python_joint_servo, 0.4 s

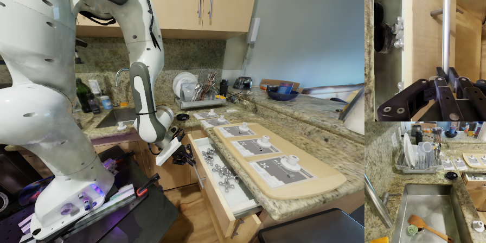R joints -15 21 -3 -154 -138 137 70, 369 -207 87, 39 -62 -68, -58 41 -71, 11. Camera 41 -440 534, 66 60 -46, 66 -75 -2
arm.servo_j([-0.255, 0.371, -0.050, -2.687, -2.403, 2.394, 1.223])
arm.gripper.move(0.011)

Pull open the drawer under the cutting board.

arm.servo_j([-0.246, 0.254, -0.055, -2.821, -2.281, 2.532, 1.074])
arm.gripper.move(0.000)
